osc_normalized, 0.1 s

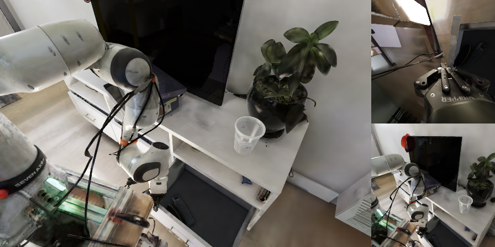R 157 -240 276, -40 0 -92, 87 -31 -38, 0. Camera -113 -480 1203, 65 22 -72, 32 -95 0

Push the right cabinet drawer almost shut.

[0.088, -0.031, -0.002, -0.007, -0.080, -0.002, 1.00]
